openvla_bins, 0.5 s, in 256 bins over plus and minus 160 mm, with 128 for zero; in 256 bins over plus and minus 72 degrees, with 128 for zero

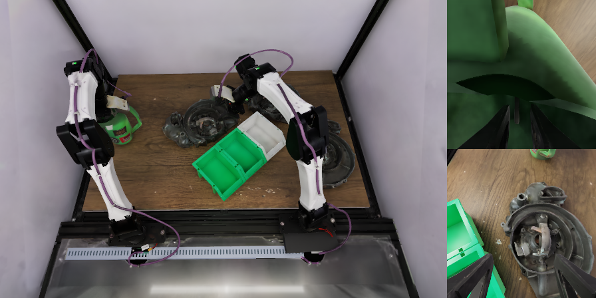R -15 -141 896, -69 41 60, -19 -90 39, 60. L -464 -122 920, -26 49 83, 29 86 -41, 19. Camera 916, -2 -46 -89

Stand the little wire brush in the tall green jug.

128 127 126 129 128 128 180 131 105 51 153 123 131 109
